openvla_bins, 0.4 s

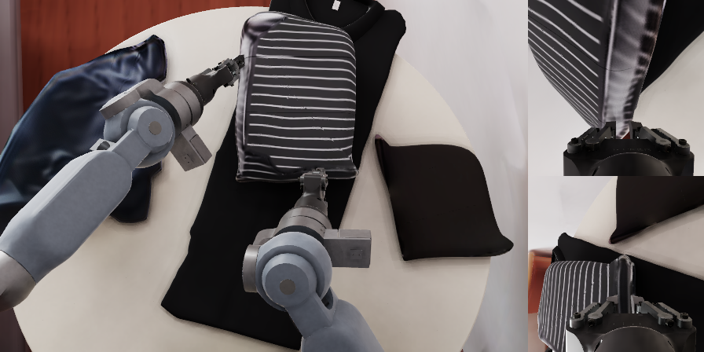R 90 -1 1079, 18 -40 90, 2 91 40, 18. L -42 -200 1162, 45 -49 75, -74 26 61, 18. Camera 1074, 0 -36 -93

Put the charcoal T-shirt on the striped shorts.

124 140 102 129 129 129 75 114 142 107 128 128 127 74
